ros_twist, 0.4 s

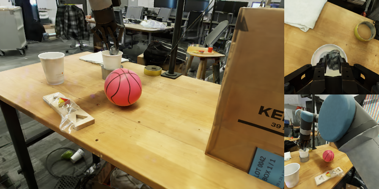R 701 159 137, 36 2 -93, 36 -93 12, 23. Camera 115 -371 312, 76 48 -44, 56 -83 6

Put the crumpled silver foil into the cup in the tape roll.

twist: {linear: {x: -0.001, y: 0.001, z: -0.033}, angular: {x: 0.00, y: 0.00, z: 0.00}}
gripper: {position: 0.000}
